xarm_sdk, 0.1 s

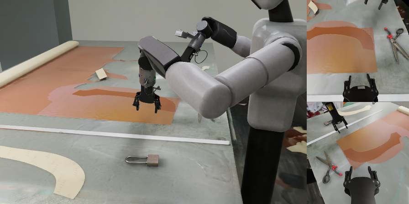R 409 -182 123, 35 60 -72, 87 -49 2, 62. L 442 143 70, 16 -36 -92, -98 -15 -11, 64. Camera 81 1099 522, 31 -87 -39, -94 -33 -1
right.set_servo_cartesian([409.1, -181.7, 122.9, 178.4, -43.8, 62.0])
right.set_gripper_position(752)
left.set_servo_cartesian([442.1, 142.8, 70.1, -172.9, -22.4, -84.0])
left.set_gripper_position(777)

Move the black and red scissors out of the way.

right.set_servo_cartesian([398.7, -168.4, 118.5, 178.3, -41.7, 66.6])
right.set_gripper_position(736)
left.set_servo_cartesian([441.7, 138.8, 70.9, -172.4, -18.8, -92.6])
left.set_gripper_position(766)
